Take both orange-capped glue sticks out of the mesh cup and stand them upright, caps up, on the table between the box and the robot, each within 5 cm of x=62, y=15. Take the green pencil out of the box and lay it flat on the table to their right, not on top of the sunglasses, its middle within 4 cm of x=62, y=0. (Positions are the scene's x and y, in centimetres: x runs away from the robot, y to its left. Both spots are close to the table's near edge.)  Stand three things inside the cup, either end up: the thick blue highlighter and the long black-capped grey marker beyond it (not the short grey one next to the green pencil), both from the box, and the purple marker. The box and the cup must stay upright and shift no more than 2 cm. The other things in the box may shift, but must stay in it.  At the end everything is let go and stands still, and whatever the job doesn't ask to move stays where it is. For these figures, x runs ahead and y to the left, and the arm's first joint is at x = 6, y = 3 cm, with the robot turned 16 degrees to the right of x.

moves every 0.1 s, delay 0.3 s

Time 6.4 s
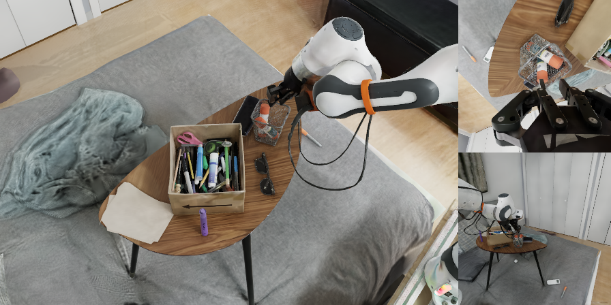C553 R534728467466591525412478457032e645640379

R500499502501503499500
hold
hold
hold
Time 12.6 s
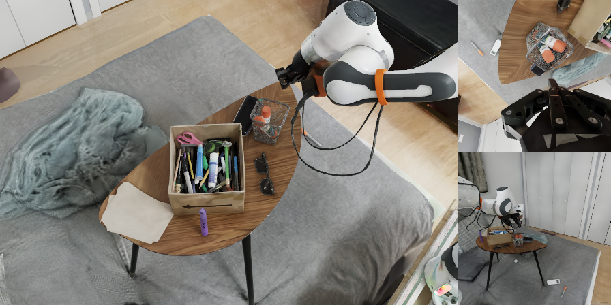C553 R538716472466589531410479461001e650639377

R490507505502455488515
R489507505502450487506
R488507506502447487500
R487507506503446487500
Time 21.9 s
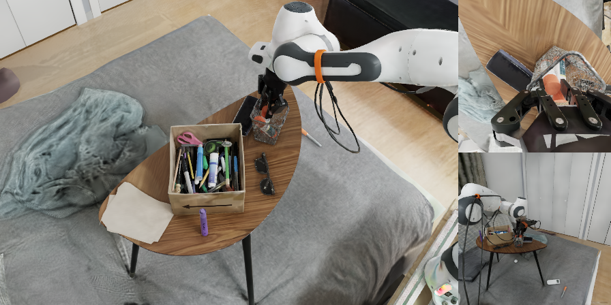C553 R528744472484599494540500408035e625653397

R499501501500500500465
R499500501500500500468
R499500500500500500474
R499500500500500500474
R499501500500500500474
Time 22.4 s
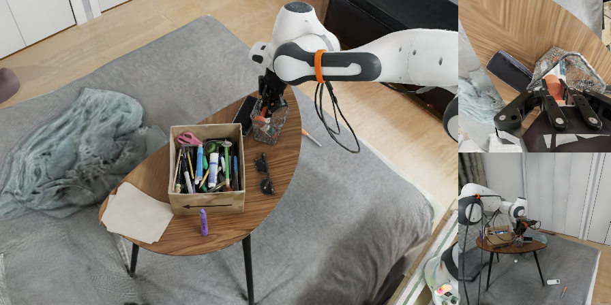C553 R528744472484599493540500408026e625652397

R499494500
R500488501
R500478501
R501469500
R501459499
R503453497
R504446497
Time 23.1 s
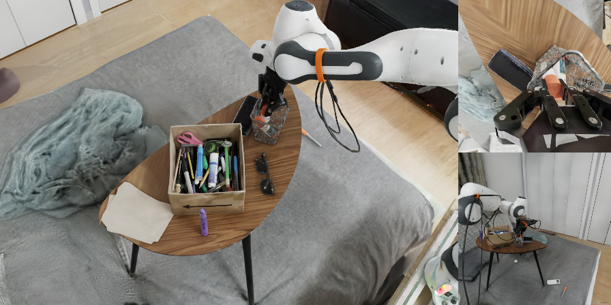C553 R528742473483598494540501408026e626652397

R505442497
R508440491499503497490
R512441486499505497490
R517454466499511496490
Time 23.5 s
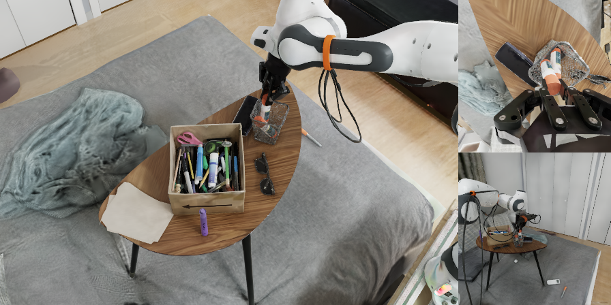C553 R528729472482598494541502409026e628650395

R521466449499516496490
R517480427499524496490
R513491410499530495490
R505497403500534496490
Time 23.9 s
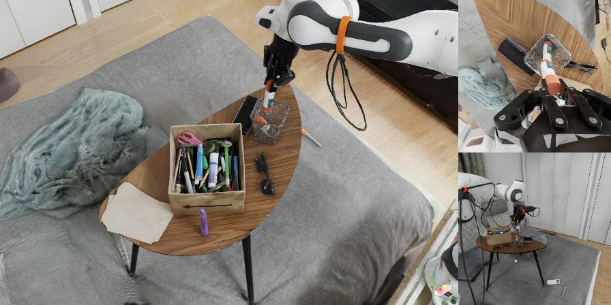C553 R529713467480598494536502407026e633647391

R500501402502536497490
R494505406502537498490
R491507411502538498490
R484509417502539498490
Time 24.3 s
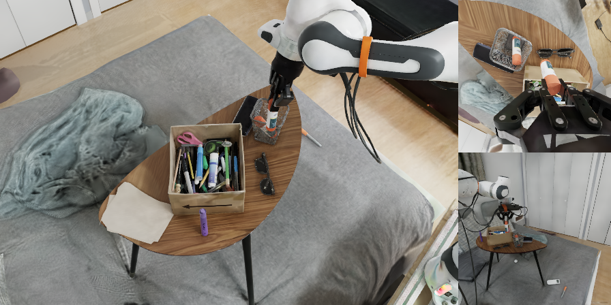C553 R529708441481598496510498401026e642641379

R478510421503539499490
R474522434503536499490
R473533445503532499490
R479551471502523499490
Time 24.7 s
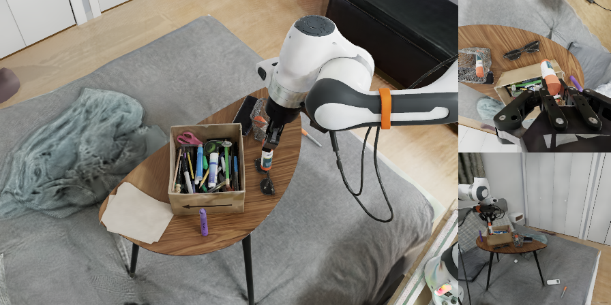C553 R523710411483599502474497403026e648639370

R483565492501516499490
R488568508501510499490
R492565513502507499490
R494547512502504499490
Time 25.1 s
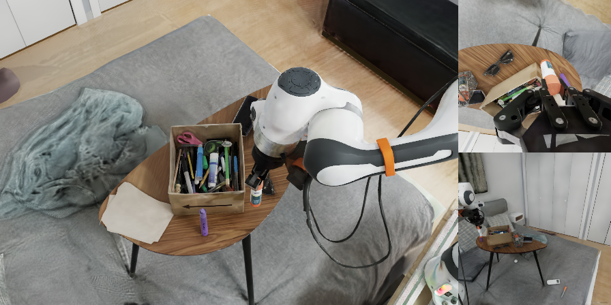C553 R517719391485599507449498414026e645639368

R496531510502503500490
R497518508502503500490
R498512508503503500490
R499510508503503500490
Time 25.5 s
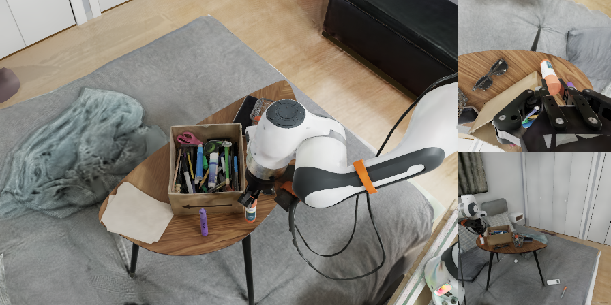C553 R515738392486599507445498416026e639641370

R498511507503503500490
R498509507502503500490
R497507507502502499490
R497505507502502499490
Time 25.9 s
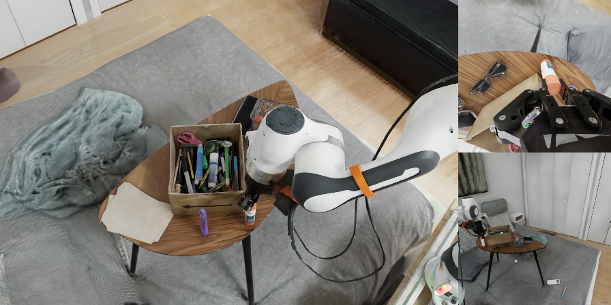C553 R515742392485599507445498417026e637641371

R497503507502502499490
R497502507502502500490
R497502507502502500490
R497502506
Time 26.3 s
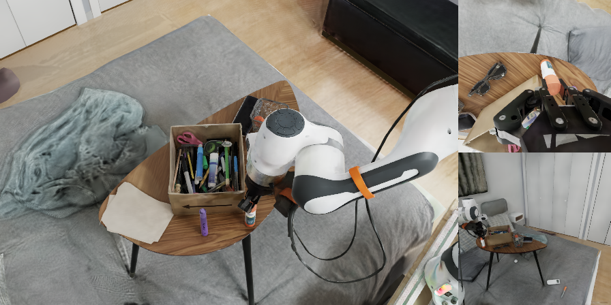C553 R515743392485599507445498417026e637641371

R497502503
R497501501
R497499499
R497498499
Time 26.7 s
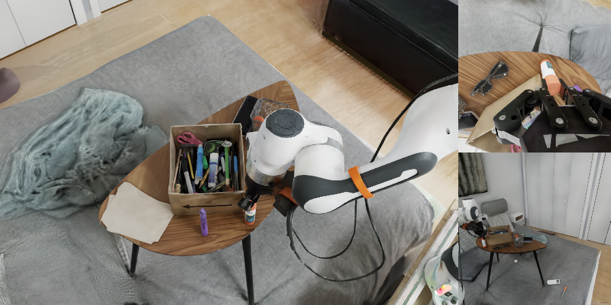C553 R515744394486599509444499417026e637641371

R498498499
R499499500
hold
hold
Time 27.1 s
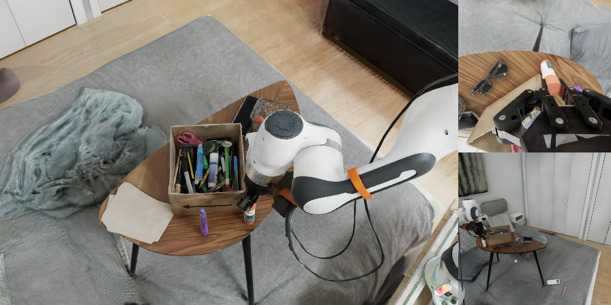C553 R514744394485598509443499418026e636642371

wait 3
R500500500500500499516
R500500500500500499516
R501500500500500499516
R501500500500500499510
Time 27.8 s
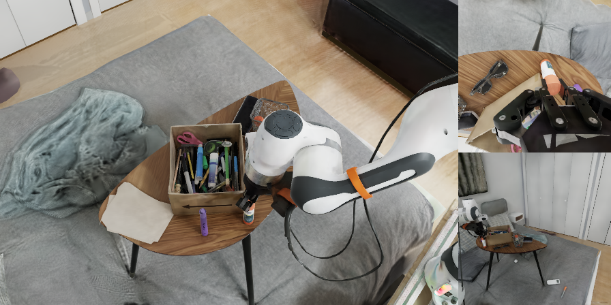C553 R514744394485598509443499418026e636642371

R502500500
R502500500
R502500499
hold
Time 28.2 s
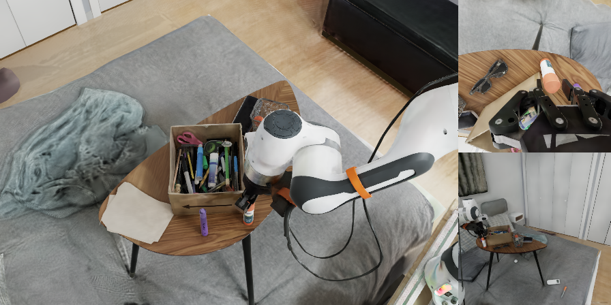C553 R513744394485598509443499418042e636642371

hold
hold
hold
hold
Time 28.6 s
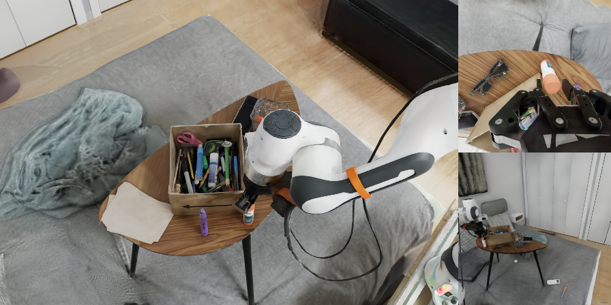C553 R514744394486599509443500418042e636642371

R502492499
R503483498
R505468498
R507455498
R511458511500494502491
R513467524498489503491
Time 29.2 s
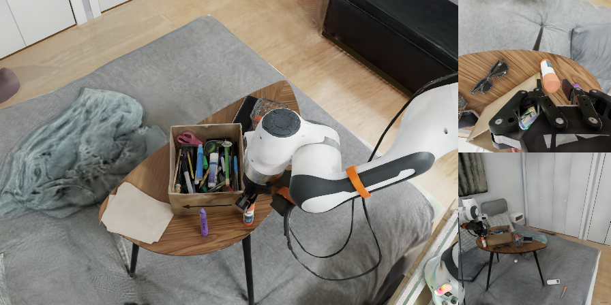C553 R514742394487599509443500418042e636642371

R518482547497480504493
R521493567495474505500
R523499580495469506500
R522501585495467508500
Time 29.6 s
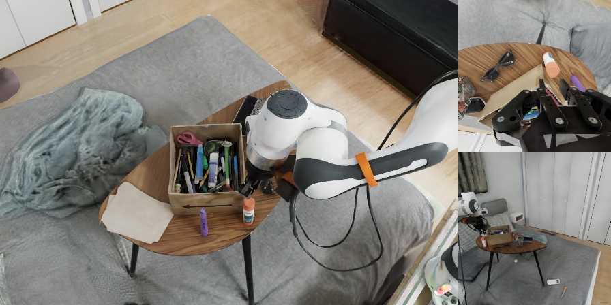C553 R515731398485598510448501415033e640640370

R520501584496466509500
R515502582496465510500
R511501582496465510500
R509501583495465509500
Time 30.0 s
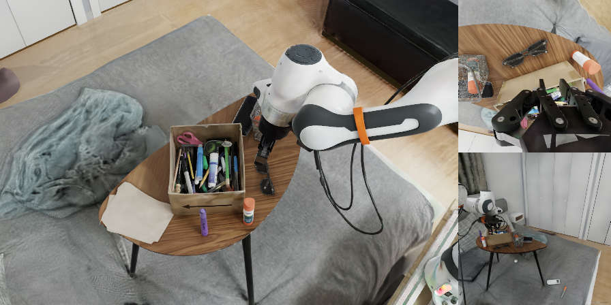C553 R522730423480598500474495404033e642640375

R506500578495467509500
R502500573496470508500
R498500558497476508500
R494499544497481507500
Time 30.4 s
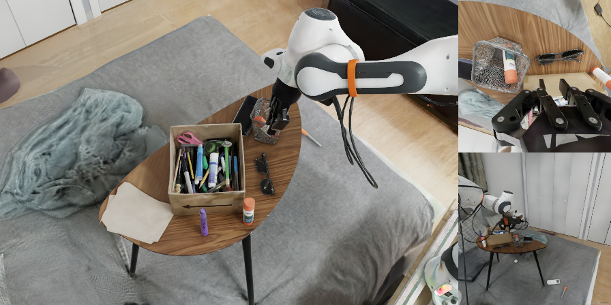C553 R530730448476596489508490401033e639643383

R492498529498486506500
R491496520498489505500
R491495512498493505500
R492494507498496505500
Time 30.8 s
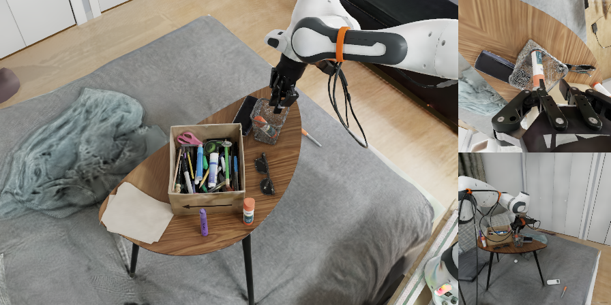C553 R533731466476595480530488405033e633648394

R494495504499497505500
R495495503499498504500
R496496502499498504500
R496496502499498504500
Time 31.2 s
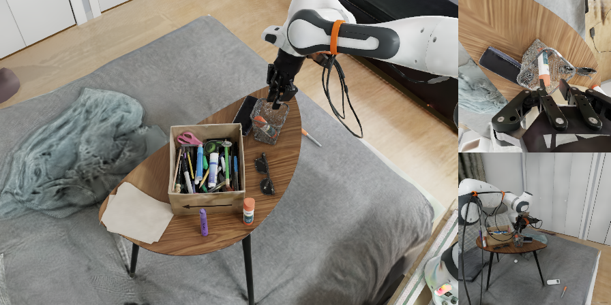C553 R532731469476595478536488408033e630650398

R497497503499499504500
R498498502
hold
hold
